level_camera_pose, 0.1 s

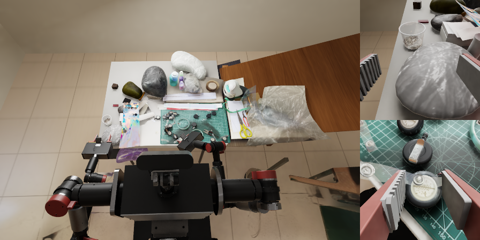R 24 1217 522, -50 73 47, 69 0 73, 30. L -439 1154 509, -1 40 92, 100 0 1, 70. Camera 1236, 1 88 48, 100 -2 0
R506804381450573547569500573030 L390788377499540592600500501070

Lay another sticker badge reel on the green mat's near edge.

R506805381450573547569500573040
